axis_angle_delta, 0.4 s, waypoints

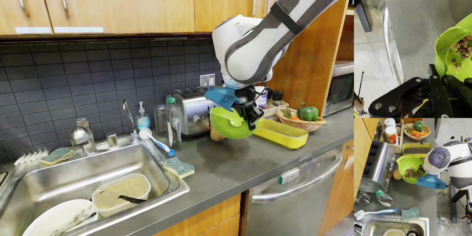R 399 98 149, 0 -38 -93, 99 -14 6, 5. Camera -4 573 403, 85 -41 -34, -45 -89 -6

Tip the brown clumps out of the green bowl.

position: -1.2 -5.5 1.0; rotation: 0.91 -0.28 0.29 16.9; gripper: 0.0
